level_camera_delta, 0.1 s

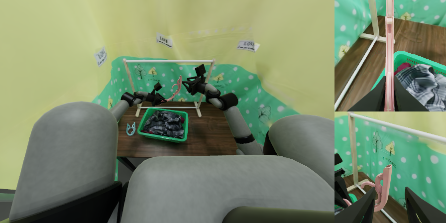R 111 274 511, -65 8 76, 75 -15 65, 40. L -18 421 509, 86 45 24, 27 0 -96, 10. Base. Camera 677, 0 72 69, 100 0 0

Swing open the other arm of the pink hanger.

R500493491496489496501 L495498495500504500490 B500500500
